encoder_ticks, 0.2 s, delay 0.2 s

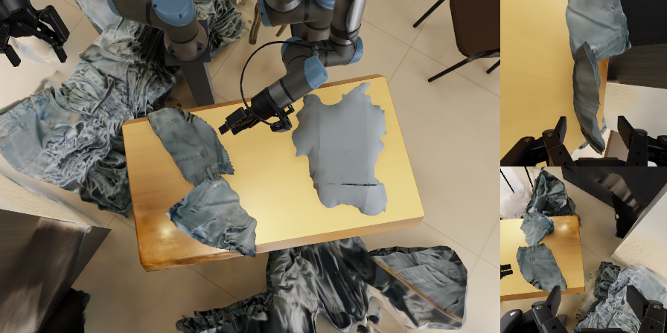R joints -114 -61 -100 -84 100 -22, 301 -456 1041, 48 -2 -88, -1 -100 2, 88. L joints -88 -98 -149 6 34 -34, 387 -110 711, 33 -82 -47, 18 -44 88, 74. Camera 666 -75 1666, -17 2 -98, 11 99 0
753,1356,916,1087,3189,1802,88,1049,935,351,2114,2433,1657,74

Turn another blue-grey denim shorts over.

753,1356,916,1087,3189,1802,88,1015,879,372,2193,2450,1606,69
